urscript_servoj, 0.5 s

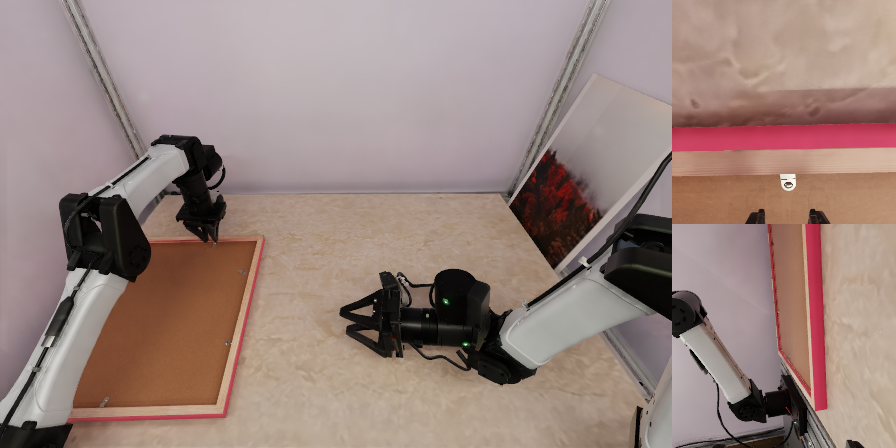R joints 51 106 31 63 -27 84, 217 -20 103, 20 96 -20, -5 -20 -98, 50. L joints -8 157 157 -90 0 -9, 500 328 45, -2 1 -100, 2 -100 -1, 18. Camera -86 3 579, 77 0 -64, 0 -100 0
servoj([0.8852, 1.8536, 0.5328, 1.0912, -0.4702, 1.4603]) # right
rq_move(115) # right
servoj([-0.1442, 2.7364, 2.7316, -1.5774, -0.0009, -0.1618]) # left
rq_move(206) # left

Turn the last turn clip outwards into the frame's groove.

servoj([-0.1459, 2.7190, 2.7182, -1.5688, -0.0041, -0.1621]) # left
rq_move(208) # left
